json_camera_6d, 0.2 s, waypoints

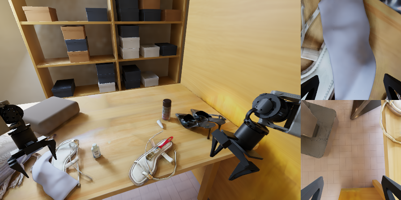R 218 197 450, -45 83 32, -29 -47 83, 80. L -397 239 541, 33 92 22, -62 39 -69, 89. Base. Camera 530, 0 -87 -49
{"right": {"position": [0.218, 0.197, 0.450], "rotation": [-0.846, -0.285, -0.451, -0.286, -0.472, 0.834], "gripper": 0.080}, "left": {"position": [-0.397, 0.239, 0.541], "rotation": [0.716, -0.089, -0.692, -0.615, 0.388, -0.686], "gripper": 0.089}, "base": [0.000, 0.000, 0.000]}

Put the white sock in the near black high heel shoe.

{"right": {"position": [0.218, 0.197, 0.450], "rotation": [-0.846, -0.284, -0.451, -0.286, -0.472, 0.834], "gripper": 0.080}, "left": {"position": [-0.397, 0.246, 0.545], "rotation": [0.716, -0.089, -0.692, -0.615, 0.388, -0.686], "gripper": 0.090}, "base": [0.000, 0.000, 0.000]}
